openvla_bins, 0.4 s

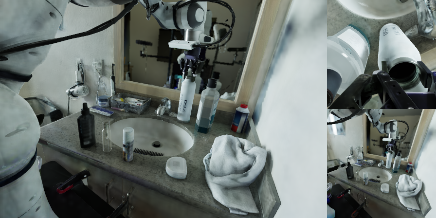R 130 -156 809, -4 91 42, -64 -34 69, 48. Camera 389, 10 -92 -38

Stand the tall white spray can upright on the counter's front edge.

126 109 113 127 128 129 24
